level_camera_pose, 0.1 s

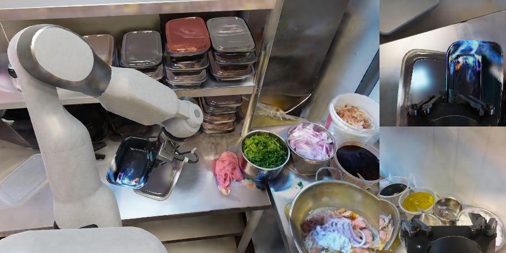R 607 620 -13, 64 58 50, 63 -2 -78, 88. L -130 817 524, -39 92 9, -90 -40 20, 7. Camera 922, 0 76 65, 100 0 0
R652655247564558550563498422088 L468704381461592509410460520007

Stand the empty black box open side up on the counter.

L459706380460592506409460513000
